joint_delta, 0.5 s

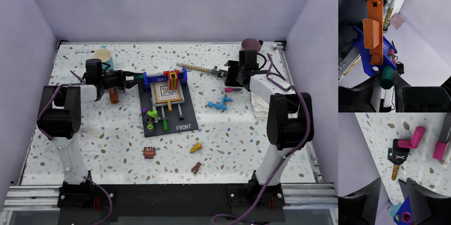R joints 4 106 70 -12 4 99, 496 -240 94, 67 -2 -74, -73 10 -67, 50. L joints -3 116 63 19 52 -102, 455 127 116, 48 -81 -34, 69 10 72, 18. Camera -168 10 949, 48 0 -88, -1 -100 0

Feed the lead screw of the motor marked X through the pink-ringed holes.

R491555501539484542501 L500500500500500500482
